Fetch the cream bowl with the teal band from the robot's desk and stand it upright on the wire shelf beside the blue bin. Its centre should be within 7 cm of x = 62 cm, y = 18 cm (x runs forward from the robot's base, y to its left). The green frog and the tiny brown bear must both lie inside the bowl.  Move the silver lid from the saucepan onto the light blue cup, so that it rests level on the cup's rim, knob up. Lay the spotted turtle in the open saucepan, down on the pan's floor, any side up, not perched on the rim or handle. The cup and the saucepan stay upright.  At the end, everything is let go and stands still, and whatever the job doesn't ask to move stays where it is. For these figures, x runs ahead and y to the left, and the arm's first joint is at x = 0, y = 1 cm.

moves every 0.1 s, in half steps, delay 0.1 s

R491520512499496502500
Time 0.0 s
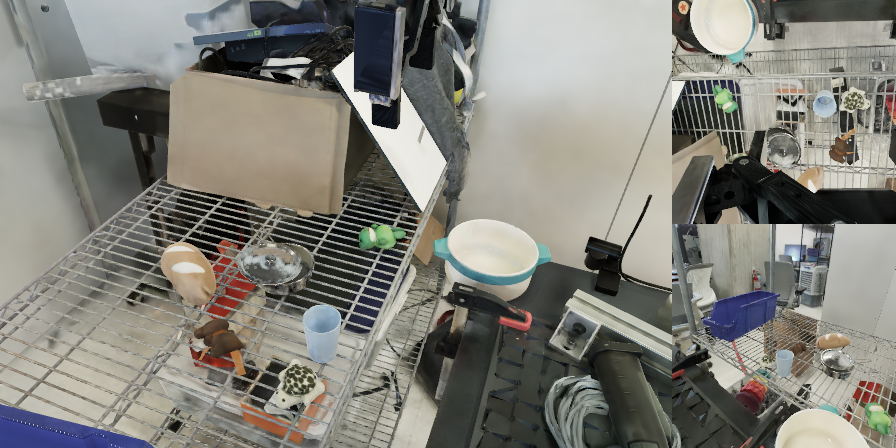C538 R515549353506598517459518410088e620455299

R479540523498492501500
R463576546495484503491
R449604565493478502491
R441624579493474502486
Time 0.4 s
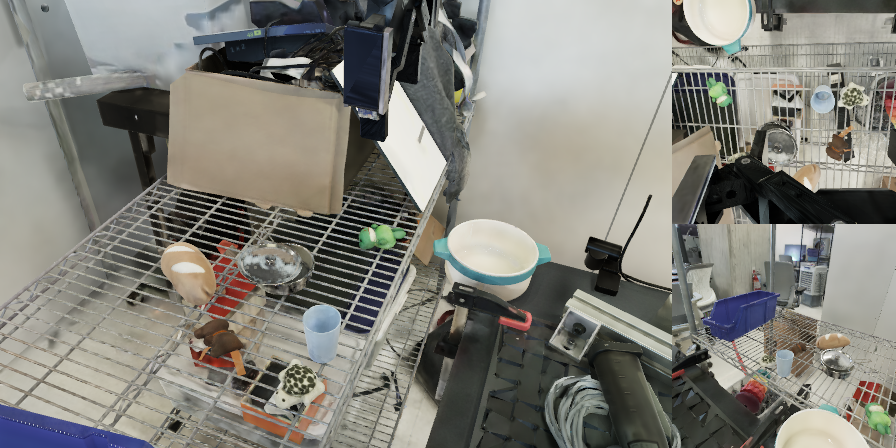C538 R512555356503599516463516409083e616455302

R435634586493472502493
R431636587493470502488
R426634590493470502494
R422630589493470504489
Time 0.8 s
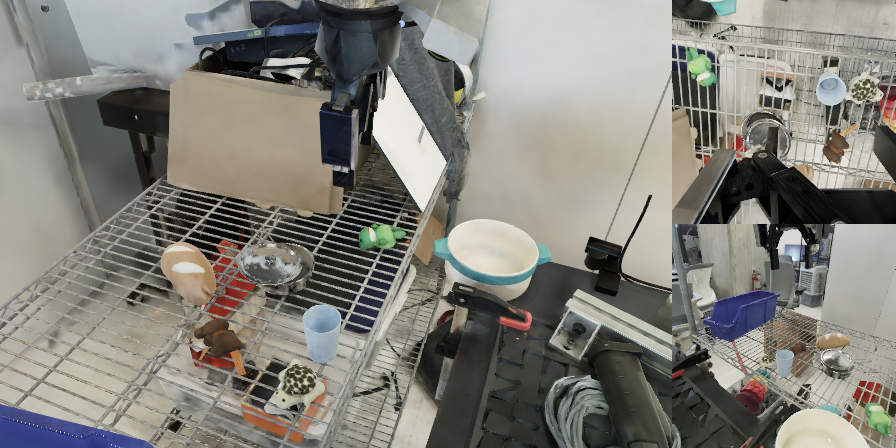C538 R504575367499599512475512404068e600455312

R420630590493470504493
R418632588490472506488
R416632587490472506494
R416634589490472506489
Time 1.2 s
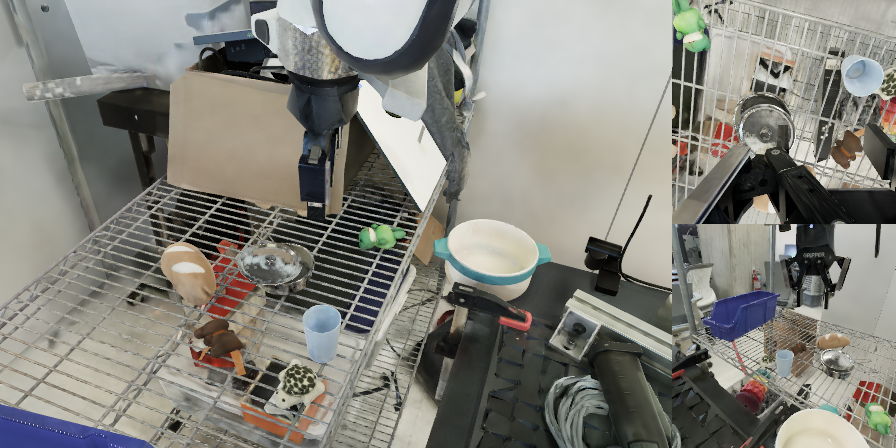C538 R495594379496600508489508401056e581462325

R414636588492472506493
R413632584492472506489
R413630582492472508494
R423608568492476508493
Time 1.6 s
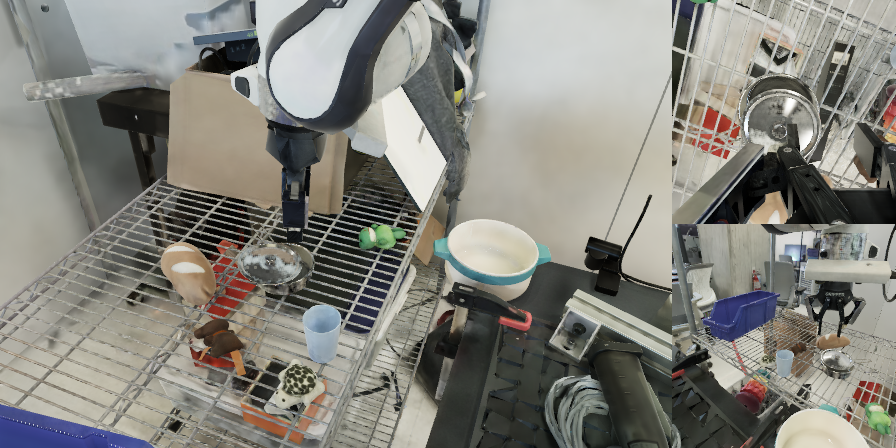C538 R485613391494600504503504400043e566474338

R434588559492482506500
R450554538495488505500
R463526521496492505500
R475506508497496503500
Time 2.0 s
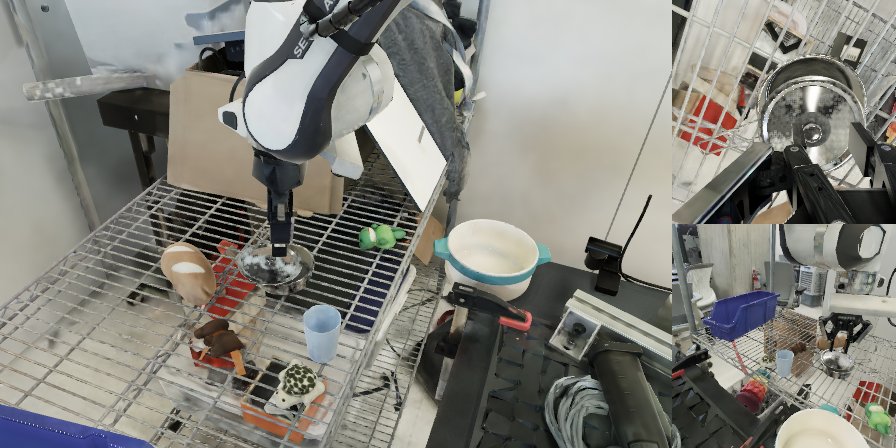C538 R478627399492600500511501401038e558486348

R485496502
R489494501
R494496500
hold
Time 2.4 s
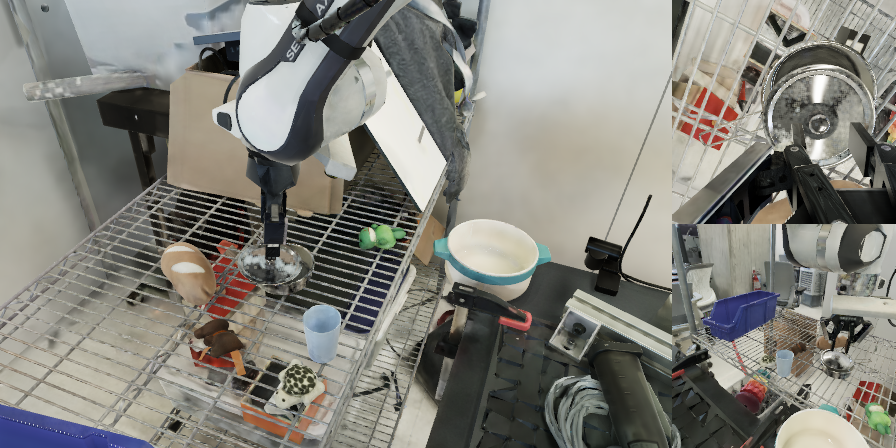C538 R476627399491600500512501401038e558488349

hold
hold
hold
hold
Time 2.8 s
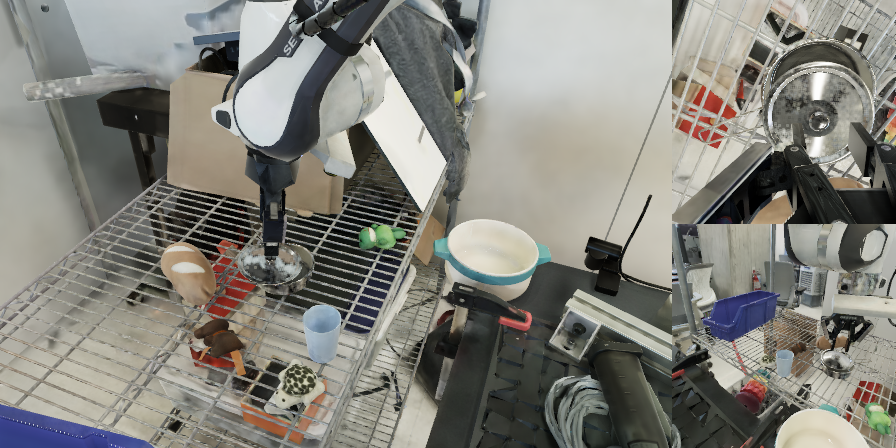C538 R476627399490600499512500401038e557488349

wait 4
R498512501
R496522501
R495528503498500499500
R493528504
R493522504
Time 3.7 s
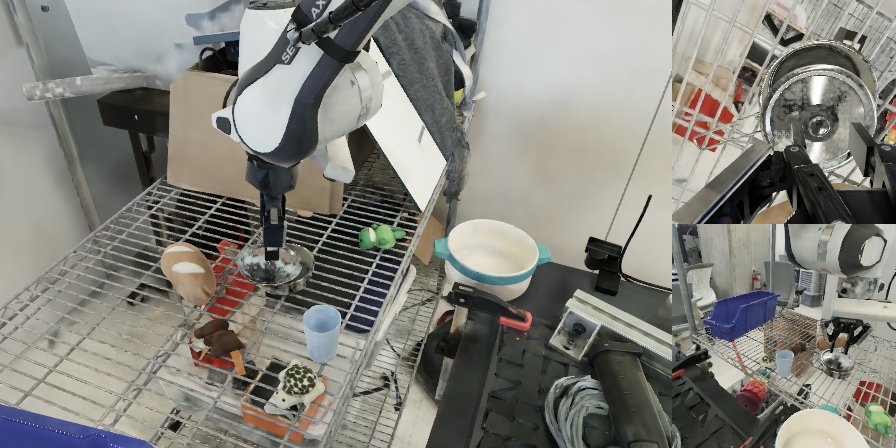C538 R476629399491600498512499401038e557489350

R495518505
R496518501
R496518499
R496520499
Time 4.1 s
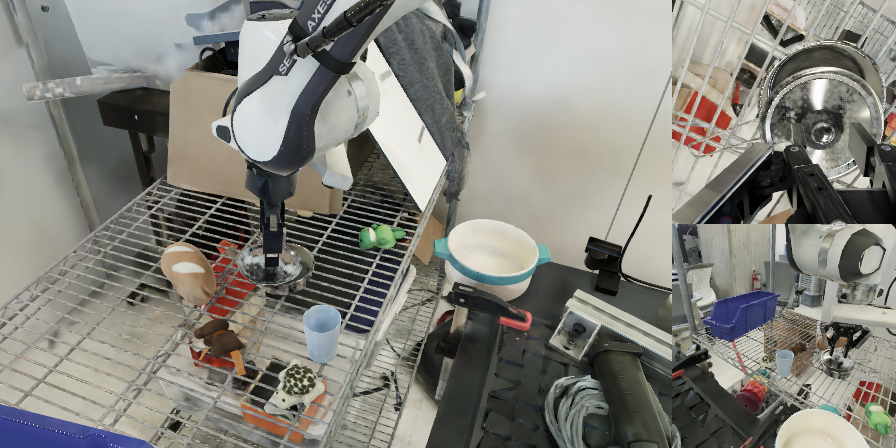C538 R476632399492600498512499401038e556492351

R496514501
R495508503
R495504505
R495502505
